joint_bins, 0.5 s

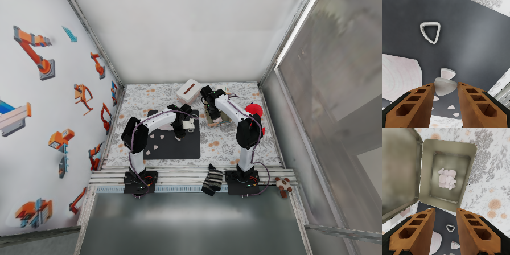R joints 29 109 96 -67 14 97, 370 -150 135, 26 -14 -96, -92 -34 -19, 34. L joints -42 109 83 -63 -2 32, 268 72 68, 1 0 -100, -95 -30 0, 38. Camera -177 -15 954, 48 1 -88, -1 -100 -2

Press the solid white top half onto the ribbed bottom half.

129 130 129 129 128 134 88 128 128 128 128 128 128 81
